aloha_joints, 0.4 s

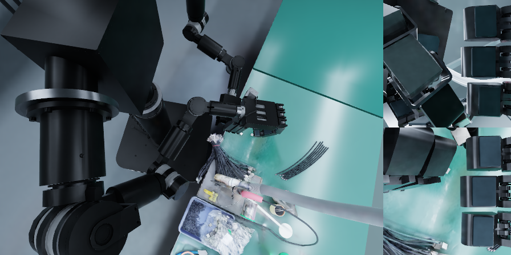R joints 123 -97 -140 -69 125 -64 -115, 466 11 198, -13 0 -99, -85 52 11, 11, tips -112 -71 126, -91 -88 115, -66 -104 116, -44 -123 112. L joints -88 -79 -89 75 -78 -68 69, 456 -7 196, 58 -30 75, -52 -85 7, 12, tips -113 71 127, -91 90 118, -66 106 119, -43 123 111. Torso joints 42. Base. Camera 254 -320 920, -6 31 -95, 98 19 0
[-1.529, -1.376, -1.559, 1.313, -1.369, -1.195, 1.205, 0.10, -0.113, 0.071, 0.127, -0.091, 0.090, 0.118, -0.066, 0.106, 0.119, -0.043, 0.123, 0.111, 2.142, -1.695, -2.445, -1.198, 2.175, -1.123, -2.005, 0.10, -0.112, -0.071, 0.126, -0.091, -0.088, 0.115, -0.066, -0.104, 0.116, -0.044, -0.123, 0.112, 0.042, 0.000, 0.000, 0.000]

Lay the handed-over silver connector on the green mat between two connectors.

[-1.529, -1.378, -1.559, 1.311, -1.369, -1.194, 1.212, 0.10, -0.112, 0.070, 0.127, -0.091, 0.090, 0.118, -0.066, 0.106, 0.119, -0.043, 0.123, 0.111, 2.143, -1.699, -2.446, -1.192, 2.171, -1.129, -2.003, 0.18, -0.112, -0.070, 0.127, -0.096, -0.095, 0.121, -0.072, -0.112, 0.122, -0.049, -0.131, 0.117, 0.042, 0.000, 0.000, 0.000]
